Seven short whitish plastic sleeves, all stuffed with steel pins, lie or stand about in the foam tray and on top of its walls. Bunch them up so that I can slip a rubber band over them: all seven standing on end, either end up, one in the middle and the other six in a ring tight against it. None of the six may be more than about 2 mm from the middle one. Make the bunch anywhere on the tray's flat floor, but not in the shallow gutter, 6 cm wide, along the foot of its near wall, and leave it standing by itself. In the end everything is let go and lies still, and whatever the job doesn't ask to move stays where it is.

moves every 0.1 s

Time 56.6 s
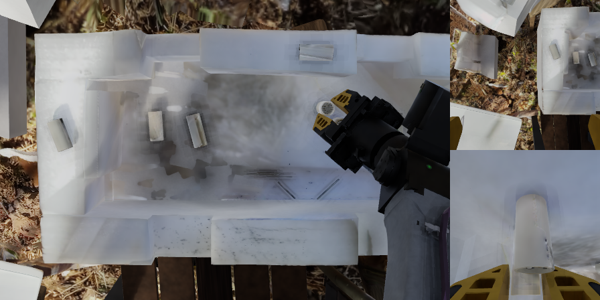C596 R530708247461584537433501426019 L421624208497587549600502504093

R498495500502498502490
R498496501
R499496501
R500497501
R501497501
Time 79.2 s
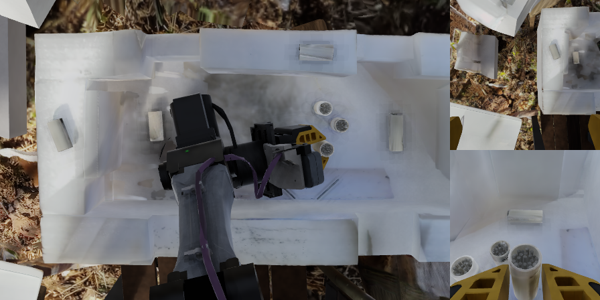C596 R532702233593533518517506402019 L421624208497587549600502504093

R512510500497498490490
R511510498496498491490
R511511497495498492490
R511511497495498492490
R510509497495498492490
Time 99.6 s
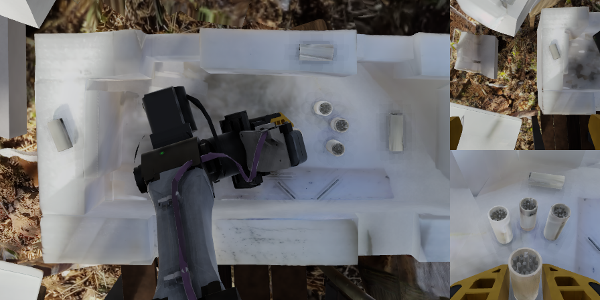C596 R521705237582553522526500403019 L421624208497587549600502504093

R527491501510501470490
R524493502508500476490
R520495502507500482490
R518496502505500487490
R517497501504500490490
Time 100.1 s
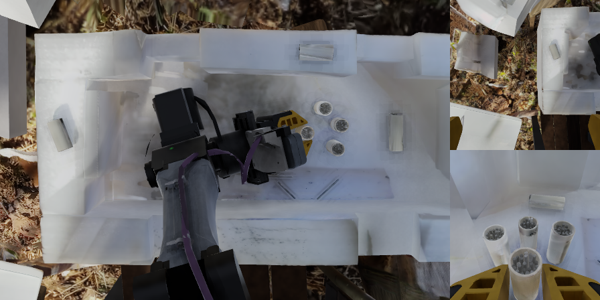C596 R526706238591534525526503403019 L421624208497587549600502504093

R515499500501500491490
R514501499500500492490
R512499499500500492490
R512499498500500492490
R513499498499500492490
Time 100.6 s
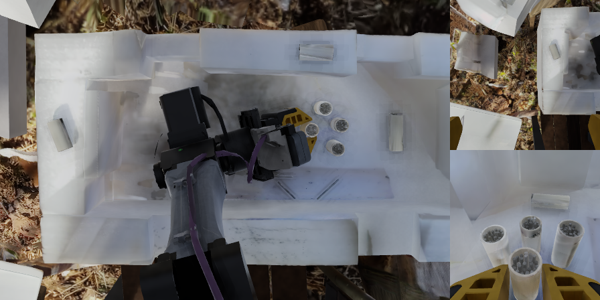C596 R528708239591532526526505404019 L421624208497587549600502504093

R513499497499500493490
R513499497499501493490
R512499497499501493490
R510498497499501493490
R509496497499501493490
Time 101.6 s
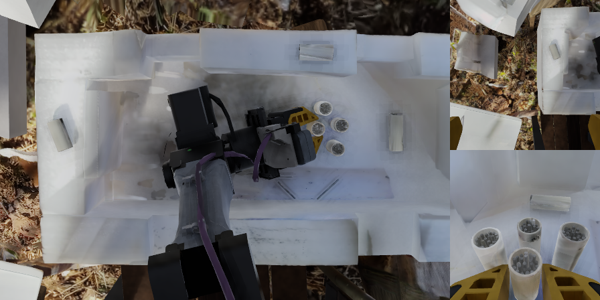C596 R531710239592529526526503404019 L421624208497587549600502504093

R505496497499500495490
R502498498
R500498501
hold
hold
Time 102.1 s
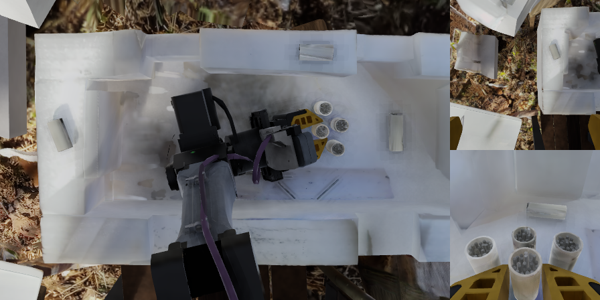C596 R532709239593525526526501404019 L421624208497587549600502504093

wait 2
R499503501
R499506501
R499506501
R499503502
R499500503502500501514
R499500503502500502511
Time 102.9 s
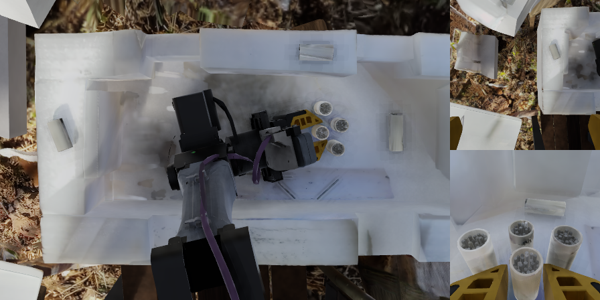C596 R533711238593525526526501404026 L421624208497587549600502504093

R499500503502500502508
R499499503
R499500502
R499500502
R495497502
R492494501
R490491500
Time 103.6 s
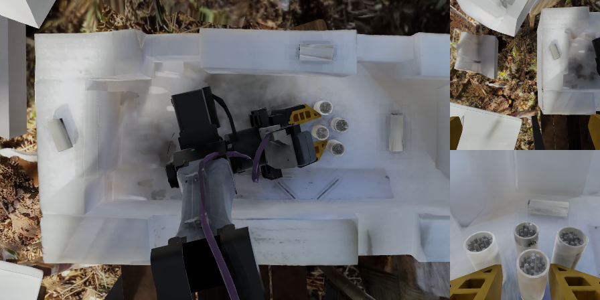C596 R532710239593525526526503403030 L421624208497587549600502504093

R490491497
R489490496
R489489496
R486483496499498502500
R483478495499498503500
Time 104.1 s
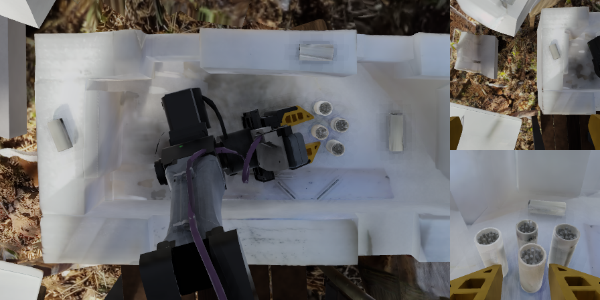C596 R529708239593525526527502404030 L421624208497587549600502504093

R490474498499494506508
R498470501499492509508
R505472504498490511505
R505477513499488512500
R506484516499486513500
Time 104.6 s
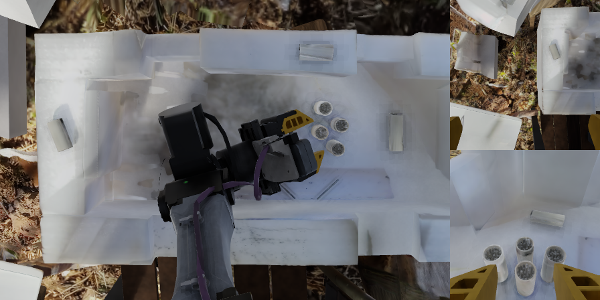C596 R529700237588534533535500406038 L421624208497587549600502504093

R505488515498485513500
R505489517498483513500
R505489519499482513500
R506489518498481513500
R506490518498479513500
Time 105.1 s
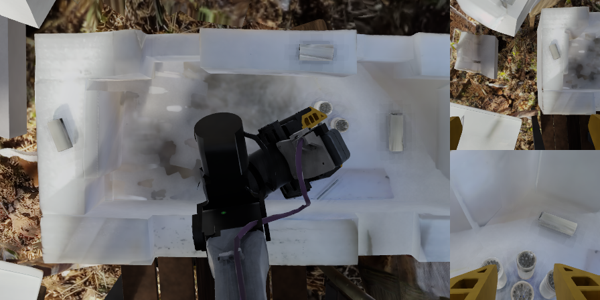C596 R534699239577548542550498413038 L421624208497587549600502504093

R505490518498478514500
R505491517498477514500
R505492517497475514500
R505493515496473514500
R505493513495471514500
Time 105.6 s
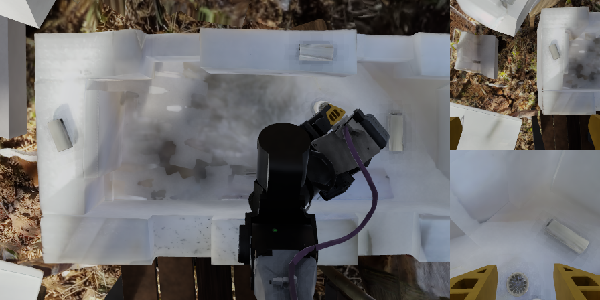C596 R540700241558564550567497426038 L421624208497587549600502504093

R504493512494470514500
R503494509493469514500
R502495506492469513500
R501495506492468512500
R501492507492468511500
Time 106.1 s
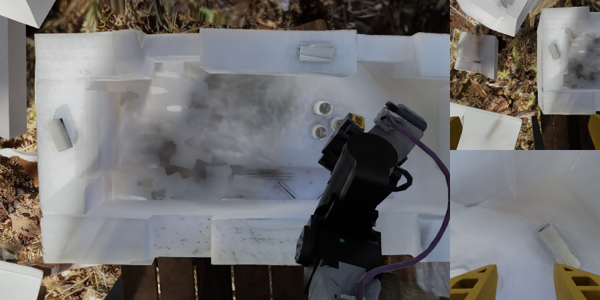C596 R547704239534579551584498447038 L421624208497587549600502504093

R501491505492468511500
R501493502491468510500
R500498498490468510500
R498503494488468509500
R497509492487468509500
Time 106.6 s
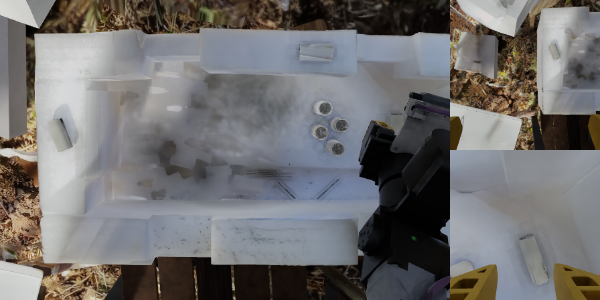C596 R554702238514588546597498474038 L421624208497587549600502504093

R496512489486469509500
R496512490488473508500
R495511492491477508500
R492511496495484507500
R491510499498489507500
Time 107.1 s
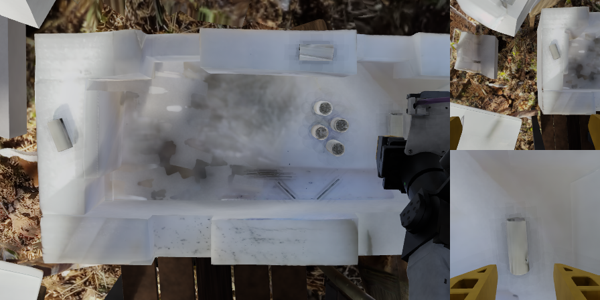C596 R557706233502594533600498498038 L421624208497587549600502504093

R491508501500492506500
R493504504502495506500
R495503506503496505500
R496503507504497505500
R496505508504497505500
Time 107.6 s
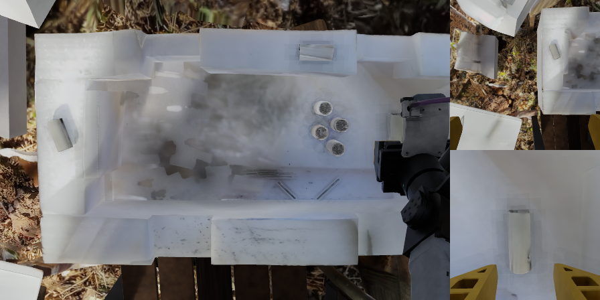C596 R557710232500595530600499502038 L421624208497587549600502504093

R496504508505498505500
R496501510505498505500
R496498511506498504500
R496497511506498504500
R496497511506498504500
R496497511506498504500
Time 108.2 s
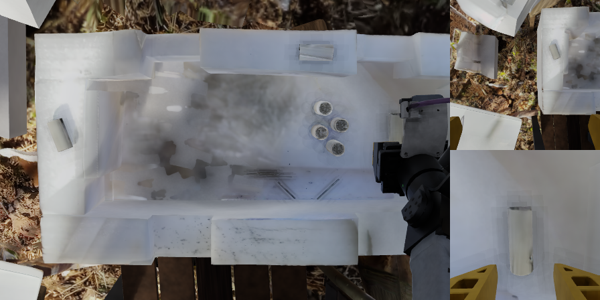C596 R557711231499595530600501502038 L421624208497587549600502504093

R497497510506498504500
R498497508504499503500
R499498506503499502500
R499499503
hold
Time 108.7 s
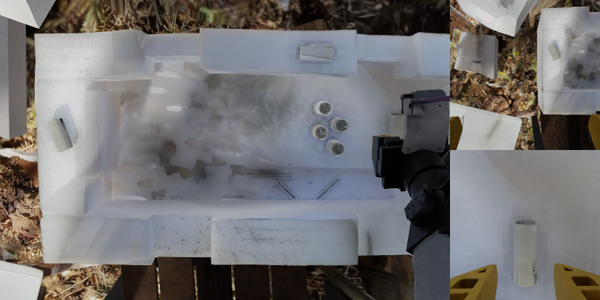C596 R556710234495594535600504504038 L421624208497587549600502504093

hold
hold
hold
R500508501
R499516503
R499519504
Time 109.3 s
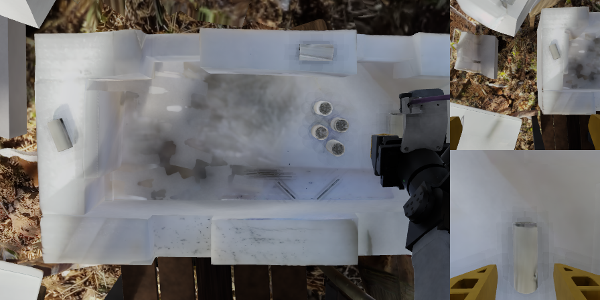C596 R556713234494594534600505504038 L421624208497587549600502504093

R499518505
R500509505
R501503505
R500500504
R499501503
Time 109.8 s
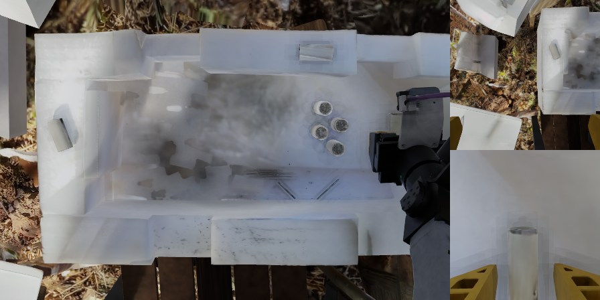C596 R556717235494594534600504504038 L421624208497587549600502504093

R499501502
R499502501
R498502501
R498502501
R498501501499500499474
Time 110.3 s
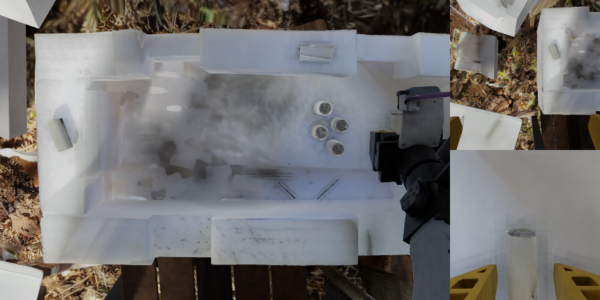C596 R557717235495594535600504504032 L421624208497587549600502504093

R498501500499500499474
R498501500499500499486
R498501500499500499493
R499501500499500499493
R499501499499501499493
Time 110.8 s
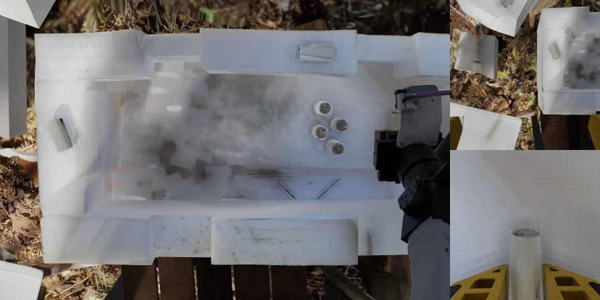C596 R556717236495594535600504505020 L421624208497587549600502504093

R498490499
R497479499
R488469497499507500490
R481459494499513500490
R475453493500520500490
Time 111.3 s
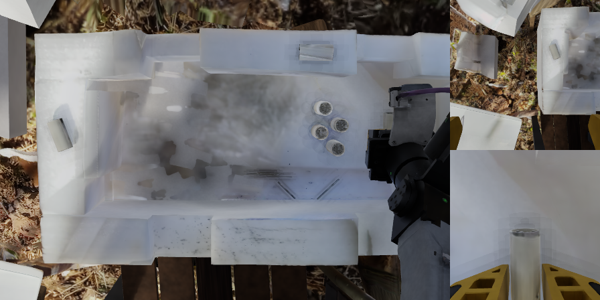C596 R553714236497594533600503501020 L421624208497587549600502504093

R473455491501525500490
R472463489500528501490
R471471487499530501490
R470477488499532501490
R469479490500532501490
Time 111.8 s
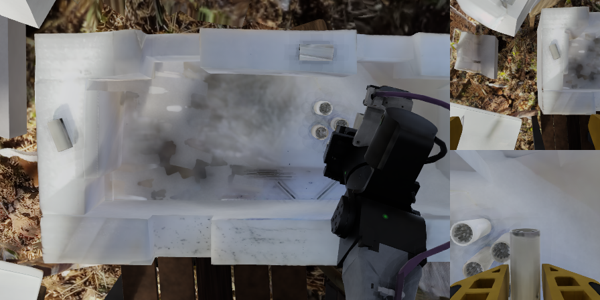C596 R538702236506594533596504472020 L421624208497587549600502504093

R469483492500533500490
R470486493501533500490
R471490494501534499490
R473492494501534498490
R476495496501535498490
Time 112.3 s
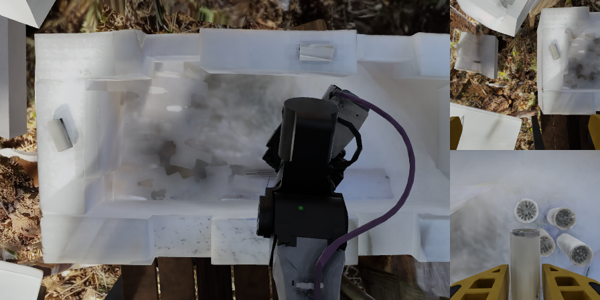C596 R521701236516594530582504443020 L421624208497587549600502504093

R478499499501535498490
R484505502500535498490
R488513500499534498490
R496519495498534498490
R501523492498533497490
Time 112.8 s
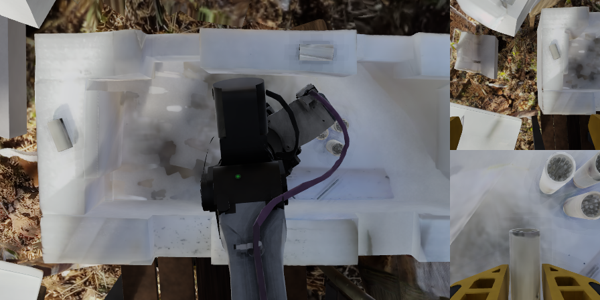C596 R511707240524594523556506418020 L421624208497587549600502504093

R506523491498529497490
R508521492498523497490
R509514493499517497490
R509508495499511497490
R508505498500507497490
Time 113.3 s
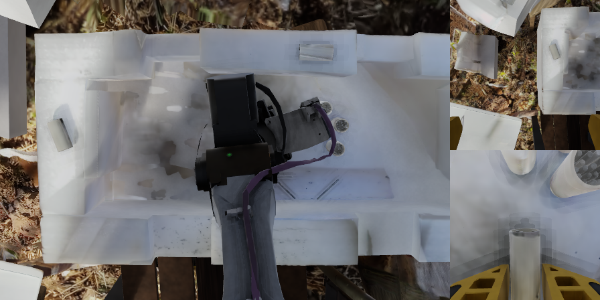C596 R511716238528595515537504407020 L421624208497587549600502504093

R508501500500505496490
R508499500500503496490
R508498499500503496490
R508498498499502497490
R508498498499502497490
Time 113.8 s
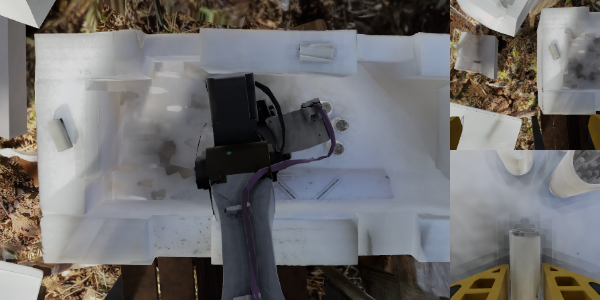C596 R511717238528595515535505406020 L421624208497587549600502504093

R507498498499502497490
R507498498499502497490
R506498499
R504498499499501498521
R502499498499500499521
